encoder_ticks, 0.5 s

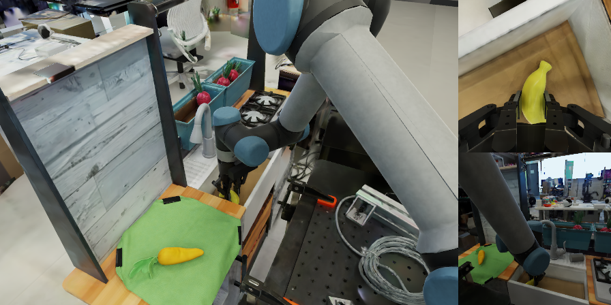R joints -212 -26 94 -152 -91 171, 581 -214 -66, -9 4 -100, 40 92 0, 26. Camera 259 379 663, 38 -67 -63, -87 -49 0
-367,1748,3117,319,1015,3997,26

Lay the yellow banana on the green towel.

-364,1631,3147,404,1015,3998,0
